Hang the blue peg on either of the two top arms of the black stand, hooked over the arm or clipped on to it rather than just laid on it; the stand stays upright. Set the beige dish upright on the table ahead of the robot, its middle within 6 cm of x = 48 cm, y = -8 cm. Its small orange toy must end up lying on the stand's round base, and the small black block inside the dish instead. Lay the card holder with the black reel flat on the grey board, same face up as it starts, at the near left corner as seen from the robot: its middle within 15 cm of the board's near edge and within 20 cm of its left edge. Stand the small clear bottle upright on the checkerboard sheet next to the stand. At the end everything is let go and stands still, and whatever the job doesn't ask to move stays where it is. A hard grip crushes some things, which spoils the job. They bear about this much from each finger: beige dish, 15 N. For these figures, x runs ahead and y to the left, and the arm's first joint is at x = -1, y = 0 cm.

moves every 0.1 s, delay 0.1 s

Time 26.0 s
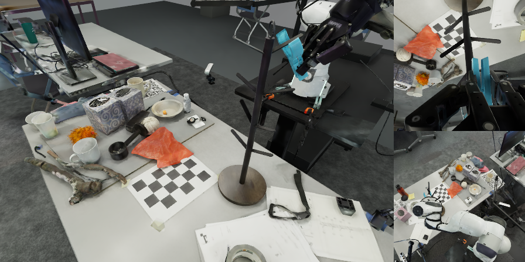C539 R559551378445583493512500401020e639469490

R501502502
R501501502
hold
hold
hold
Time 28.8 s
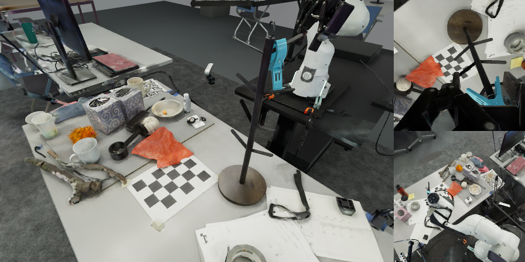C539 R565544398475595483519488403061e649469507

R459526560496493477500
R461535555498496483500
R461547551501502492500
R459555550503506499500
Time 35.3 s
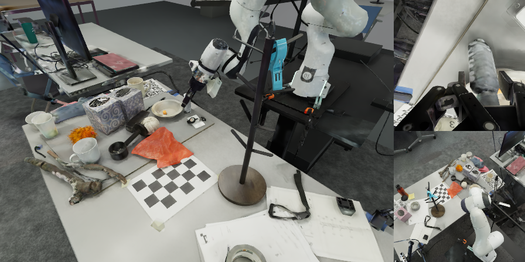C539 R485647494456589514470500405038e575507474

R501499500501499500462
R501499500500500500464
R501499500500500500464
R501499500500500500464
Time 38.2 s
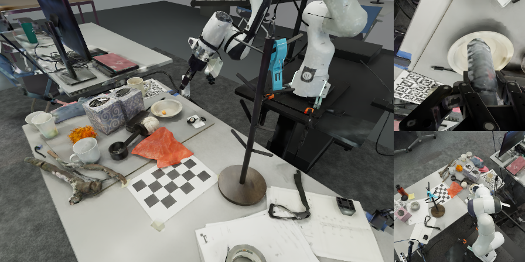C539 R485620487453587510477498403035e590487485

R531499417502477498490
R529505412502475498490
R526507411502474499490
R524506412501474500490
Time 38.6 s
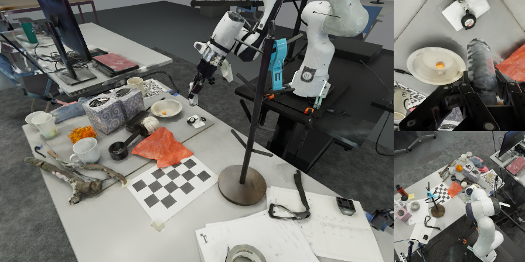C539 R494619462453588499500499400035e596484481

R522506413501474501490
R514509414501474501490
R505512414501474501490
R488517416501475501490
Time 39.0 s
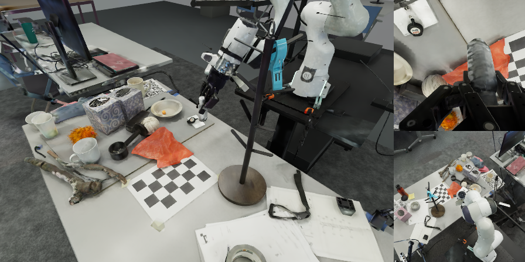C539 R504620435456589487526499404035e597485477

R474522420501476501490
R455528425501478501490
R442533426500479501490
R434537430499481501490
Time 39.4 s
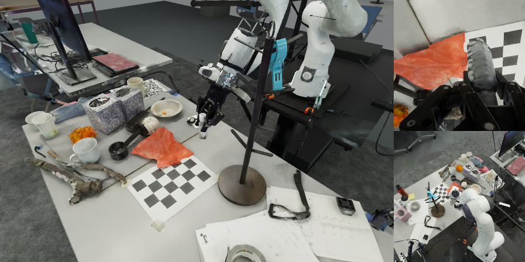C539 R502624411460589477551501414035e589492475

R432540433499483500490
R441541446498488500490
R451540457498492500490
R463540470498496500490
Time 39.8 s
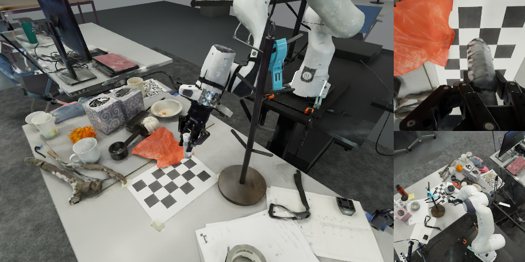C539 R487634394465589470566501425035e573510476

R472539478499498499490
R478536485
R482533489
R485523492
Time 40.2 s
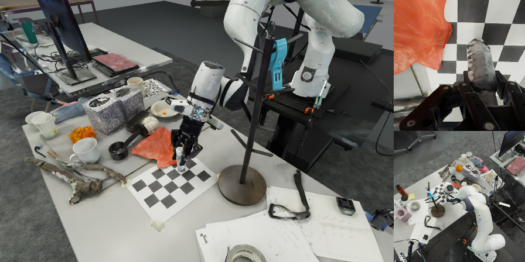C539 R483644390466589468569500427035e568521475

R487514493
R488507494
R489503495
R491502496
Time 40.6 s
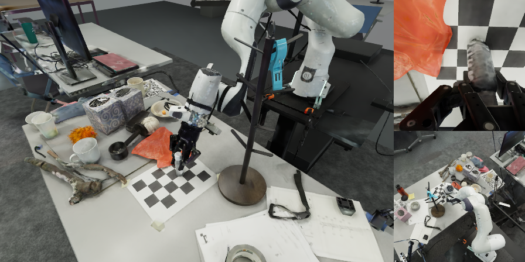C539 R482648389466589468569500427035e566525474

R494501497
R497501498
hold
hold
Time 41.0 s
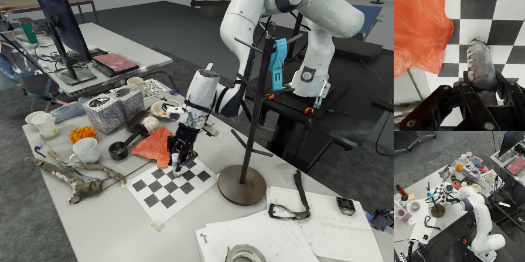C539 R480648388466589468568500427035e566527474

hold
hold
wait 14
R501499501500500500530
R501499501500500500530
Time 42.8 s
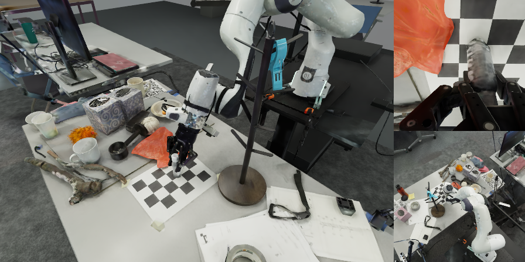C539 R480648388466589468568500427035e566528474

R501499501500500500530
R501499501500500500522
R500498501500500500513
R499498501
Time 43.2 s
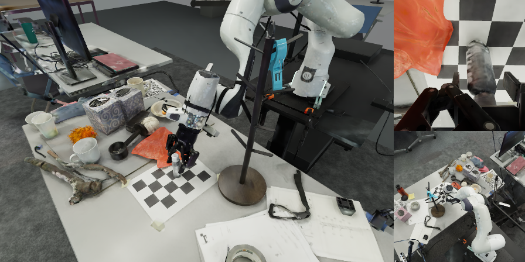C539 R480649388466589469568500427063e566527474

R506486507502500498500
R513474513504500496500
R521460521507500493500
R526450526509499491500
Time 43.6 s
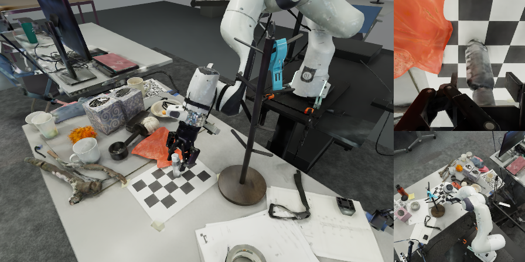C539 R481645389468590470567499426065e566524476

R525454535513499493500
R522461543516500495500
R511484561523503501460
R501502575528506506460
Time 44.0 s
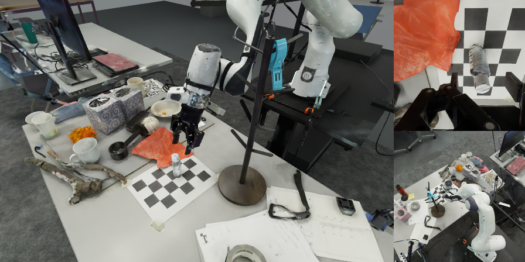C539 R487632400474595484566505425062e572510479

R490515586533509511460
R484520589535511514470
R481519587535511516480
R479518584535510517489
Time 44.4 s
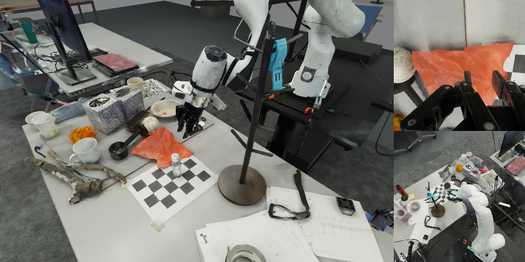C539 R485638428465592520556537426023e577505474

R477517582535510517500
R476520580535509516500
R475521570532508515500
R473522560529506514500
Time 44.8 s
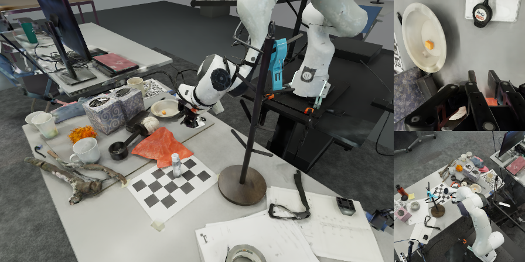C539 R483641453459576551542565437022e579508466

R473519542523503512500
R474515528518501510500
R478510511511499507500
R480506500507498505500
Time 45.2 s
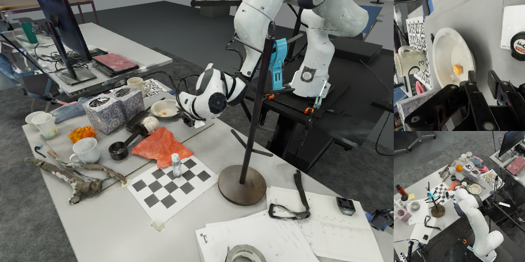C539 R480646470458558570531582451022e577517461

R483503494504497504500
R484502492503497503500
R486503493503497503500
R487504493502497503500
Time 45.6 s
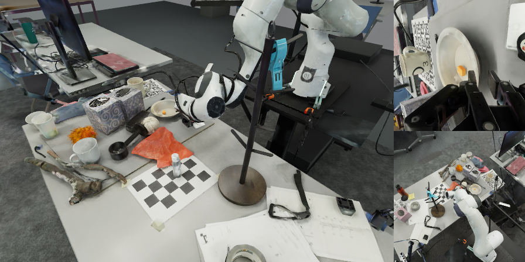C539 R479645470457556571530583453022e577519459

R489505494502497502500
R492505496
R495503498
R498501500
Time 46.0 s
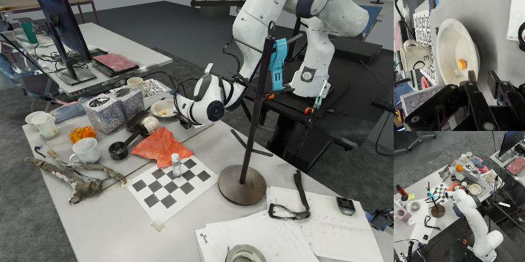C539 R476647469454554571530584455022e576521458

hold
R501498501
R501498500
R502498500
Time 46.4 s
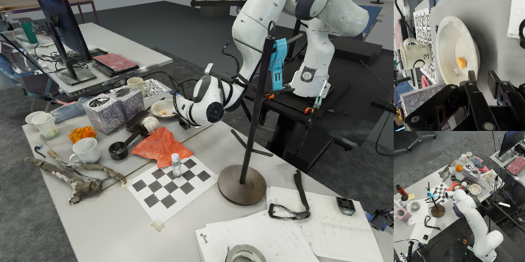C539 R475647468454554571529584455022e576522458

R502498500
R502498500
R502498500
R502498500
R502498500
R502499500
R502499500
R503499501
R503500501
R503500501
R503500501
R502501500
hold
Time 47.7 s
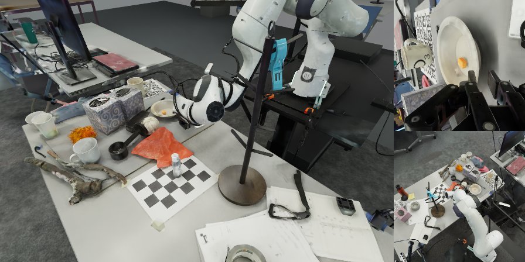C539 R476647469454554571529584455022e576522458

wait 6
R495504507
R491507513
R488511518
R485514520
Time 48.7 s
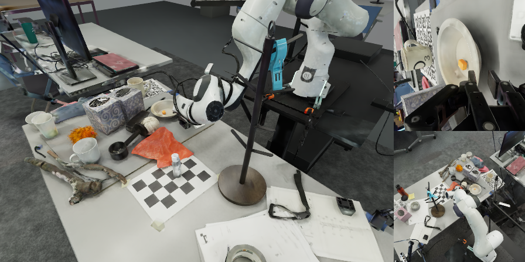C539 R476647470455554571529584455022e576522459

R483518518
R481521516
R480521514
R478520512500497501500
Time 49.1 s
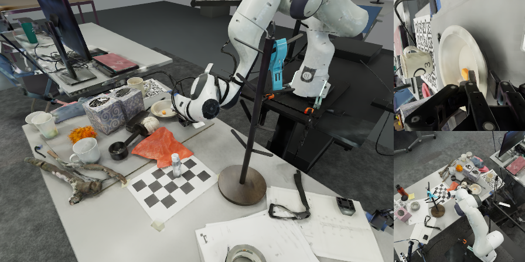C539 R474650477457554572529584454022e574523461

R480517507500497501500
R482513502500497501500
R485511498500497501500
R486509497500497501500
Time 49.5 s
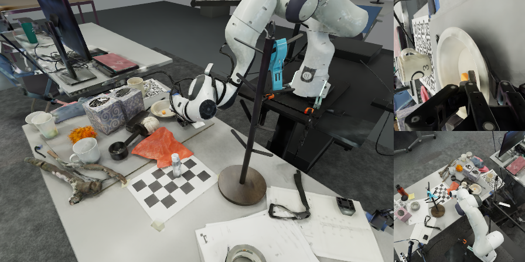C539 R472652480457554572529584454022e572526462

R486510499500497501492
R485511501500497501492
R486511503500497501494
R487510504
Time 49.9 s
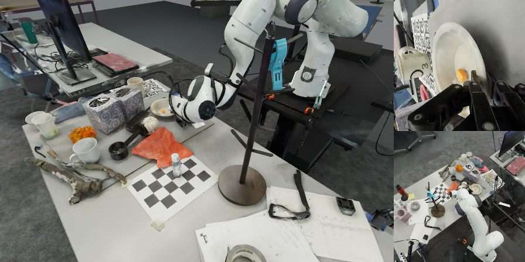C539 R471653480456554572529584455014e572527462

R489509503
R490508501
R491501500
R491495500
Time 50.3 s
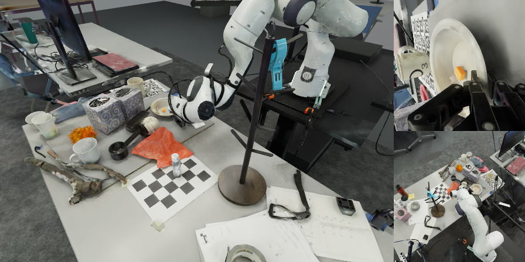C539 R470653481456554572529584455014e571528462

R492482500
R493470500
R494464499
R498462500
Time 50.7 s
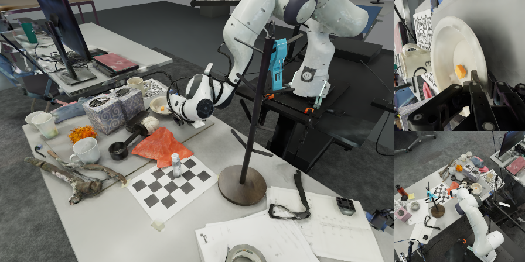C539 R467648480455553571528585454014e572525462

R502472502
R505483503
R506492504
R506497504
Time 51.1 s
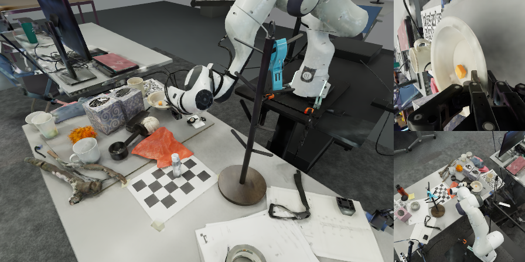C539 R467642480454554571528584454014e573521463

R504498502
R501497500
R499497499
R498498498
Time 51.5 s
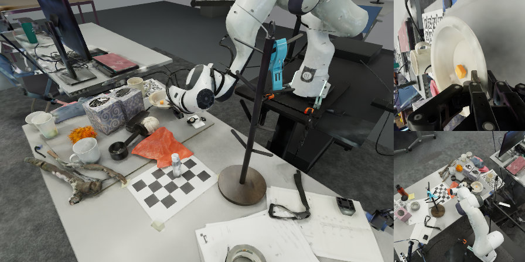C539 R468641481455553571529585455014e574519463

R498500499
hold
hold
hold
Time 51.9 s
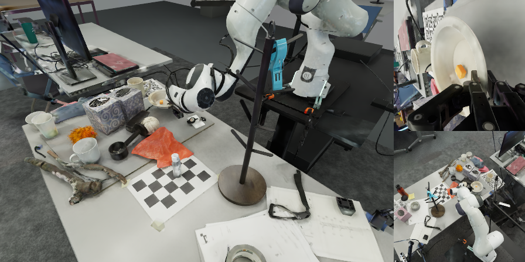C539 R468641481454554571529584455014e574519463

hold
R518499496
R535497492500498500500
R562493486500497500500
R581489482499497501500
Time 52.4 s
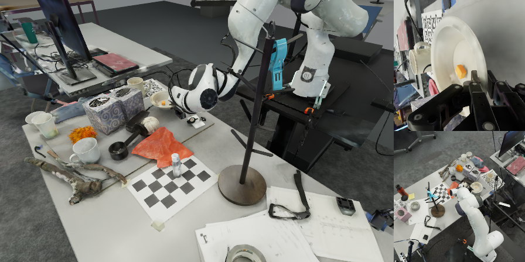C539 R474642479453554570532584456014e577515462

R593486479499497502500
R598483478499497502500
R594484474499497502500
R589485470500497502500
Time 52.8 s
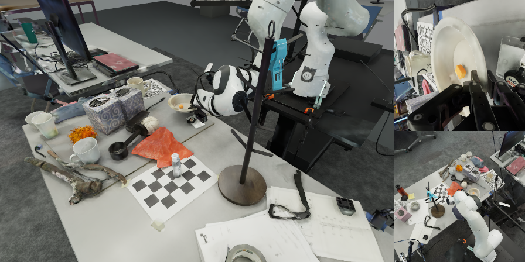C539 R501641470450555567534583457014e588505457

R580488462501497502500
R573492455501497503500
R566497446501498503500
R560502439501499503500
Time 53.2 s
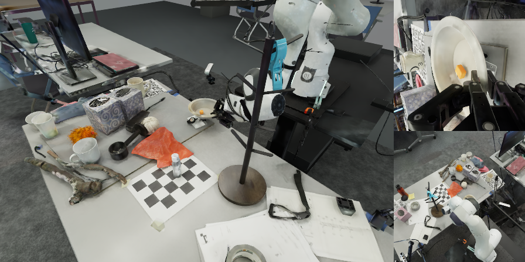C539 R521641458447556564537583459014e597499454

R554506433501499503500
R549509429501500503500
R538515438501501503500
R529521448502501503500
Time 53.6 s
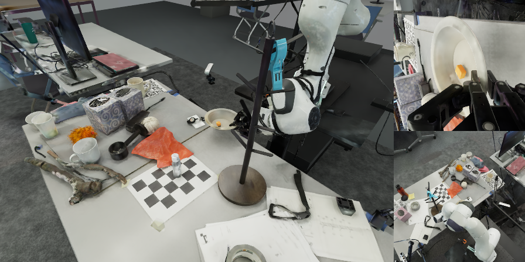C539 R539642438443556560540583460014e605500448

R517528466502502503500
R509532478502504503500
R503534488502505503500
R501533493502505503500
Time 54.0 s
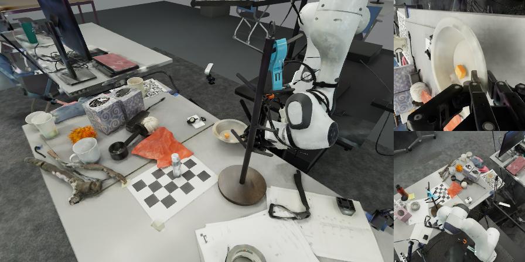C539 R546648427442556559540583461014e607506441

R500524495502505503500
R500515496501504503500
R500508495501504503500
R500503496501504503500
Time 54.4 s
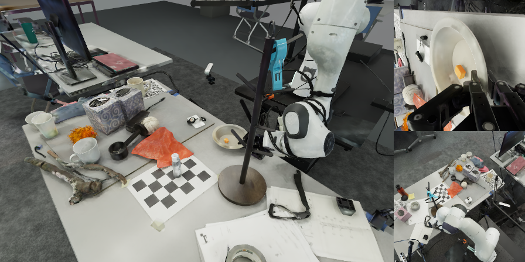C539 R546655426442556560540583461014e606512438

R501502496501504503500
R501502497501504503500
R502503498501503502500
R502503499
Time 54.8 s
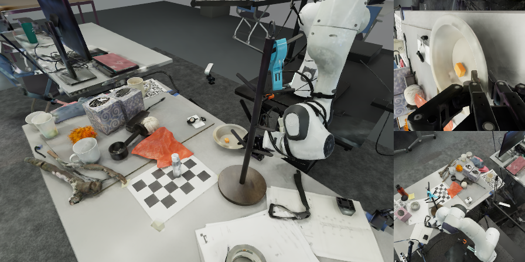C539 R546655426442554561538584461014e605513438

R501502500
hold
hold
hold
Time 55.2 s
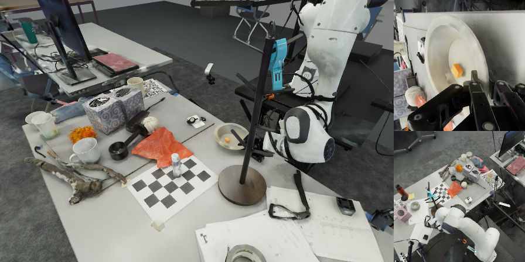C539 R546656425443553562536585461014e605514437

hold
R500499500500500500508
R500499500500500500508
R500499500500500500506
hold
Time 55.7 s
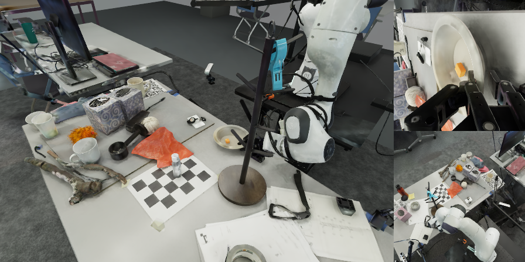C539 R546656425443553562536585461022e605514437

R509490491
R518481481
R525472477497500499500
R529464477495499499500
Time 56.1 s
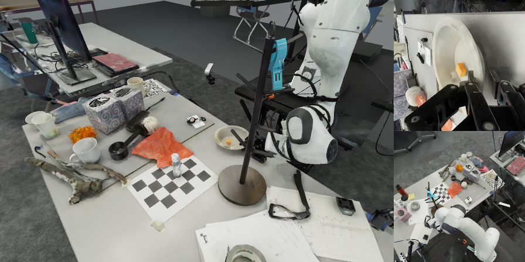C539 R549654423443554562536584460022e606513437

R527462502484500496515
R524462529474501494515
R521465554464502492512
R518465569458502491500
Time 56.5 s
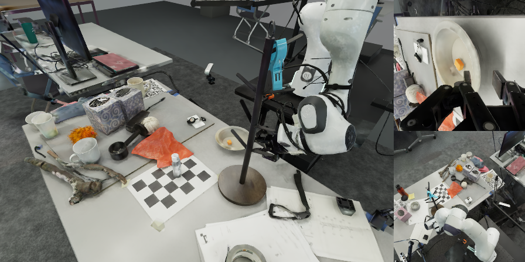C539 R556647420446567551537574444037e609500446

R512468569456503490500
R510472562456503489500
R499480543458503489500
R491487526462502490500
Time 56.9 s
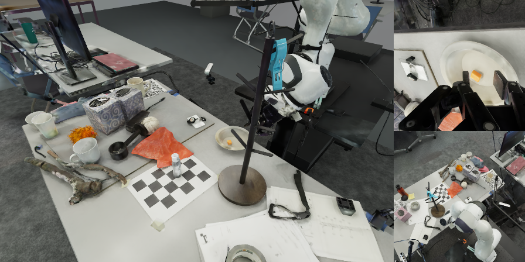C539 R552640437451585518540540417037e608484467

R493494514473502491500
R485502502478501491500
R476507490478501491500
R474511485481500492500
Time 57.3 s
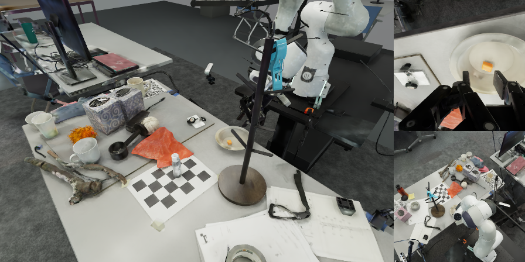C539 R544637440454589495539515409037e602482477

R477516486485500491500
R491516491491500491500
R503513493495499492500
R511509496497498493500
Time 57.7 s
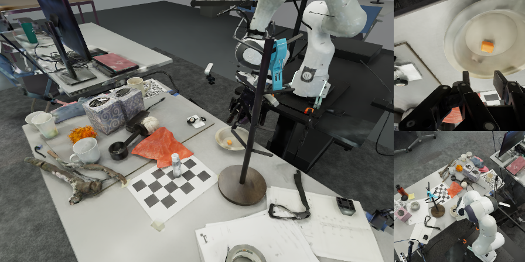C539 R536639437456589486537504407037e594486479

R514506498498497494500
R514503500499497494500
R512503503500498494500
R510502503500498495500
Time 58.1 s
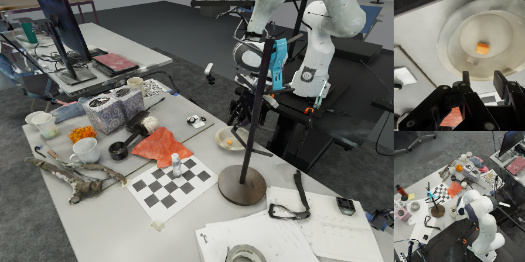C539 R537640436458589484538501408037e592487480

R506502504500499497500
R503502504
R501501502
hold
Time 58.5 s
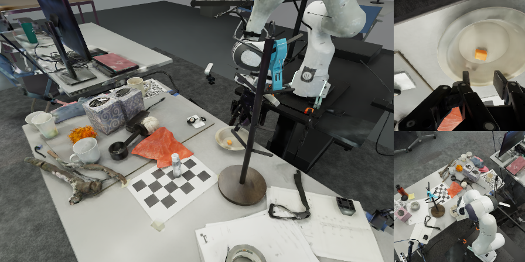C539 R539641437461591483539500408037e592487480

hold
hold
R501507496500505500500
R502515492500511500500
R500523490501514501500
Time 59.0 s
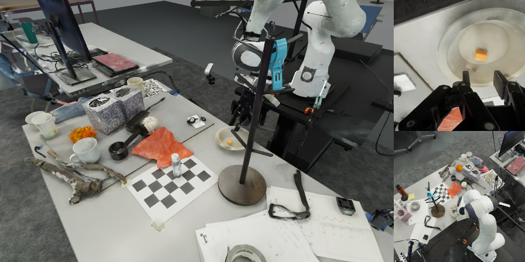C539 R539641436462591484537499407037e591488479

R497529489501514502500
R492534492502510502500e479523489
R487535495502507502500e474526494
R485532498501504501500
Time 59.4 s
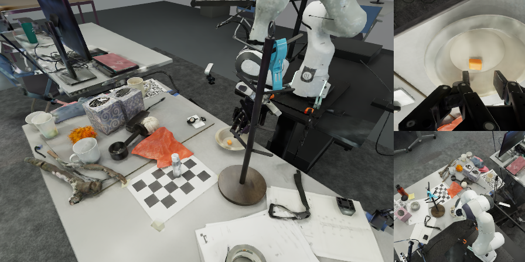C539 R539648433460591488526499403037e589492475

R485529499
R488519500
R491511499
R494505499502499503500
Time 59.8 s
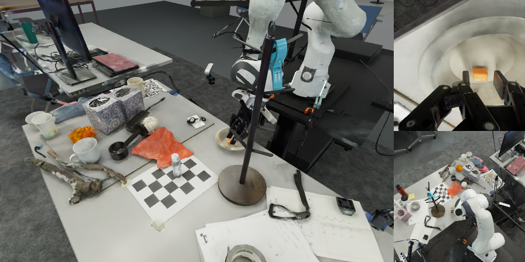C539 R536657433461592489522498402037e583498475

R496501498502499503500
R497500499502499503500
R497500500502499503500
hold
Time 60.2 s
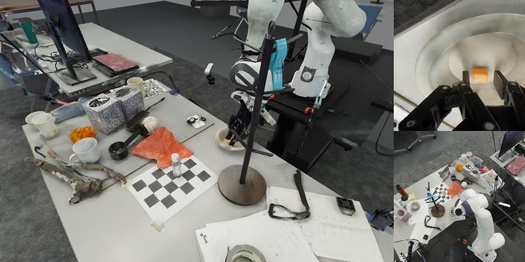C539 R535657432460591489523499403037e582499474

hold
R501500503501500500463
R502500503500501500463
R502499503500501500466
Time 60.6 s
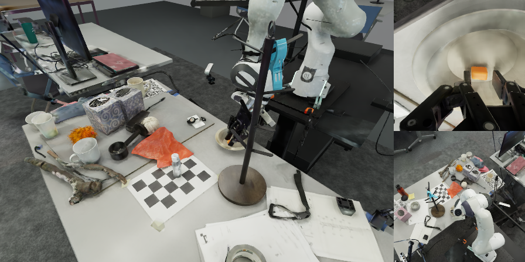C539 R535657432459591490524500403024e582499474

R502499502500501500476
R502499502500500500480e498499507
R502499502500500500480e498499506
R502499502500500500480
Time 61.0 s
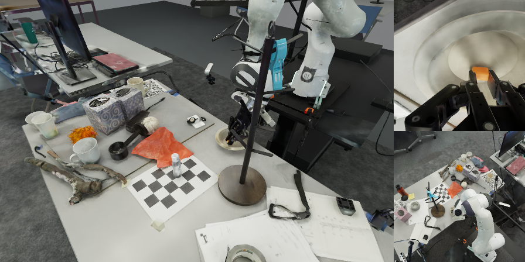C539 R535657432459591490523500403020e581499475

R501499502
hold
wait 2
R501484500
R501468499
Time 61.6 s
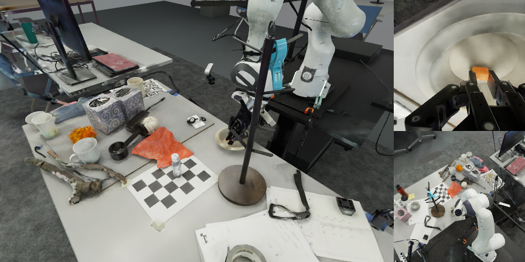C539 R535657432459591490523500403020e582498476

R502453490
R503441482499498500490
R509438461499496500490
R516439444499494501490
